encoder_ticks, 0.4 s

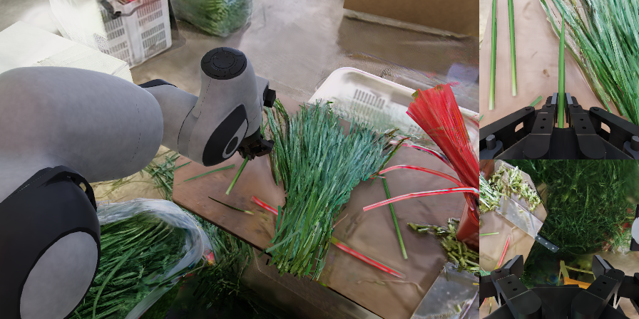R joints 1 -41 1 -154 0 113 46, 332 -297 310, 2 -1 -100, -100 -2 -2, 85. L joints -14 47 -5 -87 8 152 -53, 742 65 70, 29 -8 -95, -27 -96 0, 9. Camera 153 3 764, 63 9 -77, 13 -99 0
2057,1579,2058,301,2045,3337,2567,85,1894,2586,1989,1055,2143,3775,1447,9

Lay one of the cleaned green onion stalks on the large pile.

2057,1579,2058,301,2045,3337,2567,85,1873,2549,1997,1048,2136,3731,1420,9
